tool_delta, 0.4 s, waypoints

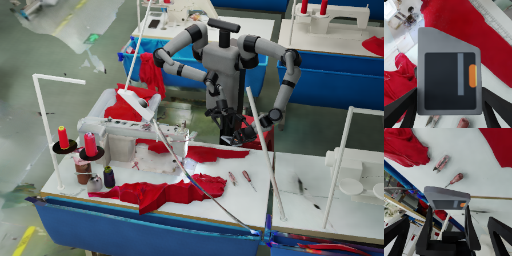R 174 1400 1967, 19 76 -62, 65 37 66, 89. L 222 1446 1895, -61 77 19, 65 35 67, 68. Camera 1600, 0 58 81, 100 0 0

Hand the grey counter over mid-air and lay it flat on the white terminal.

R498502500500500500501 L506497506501500500459
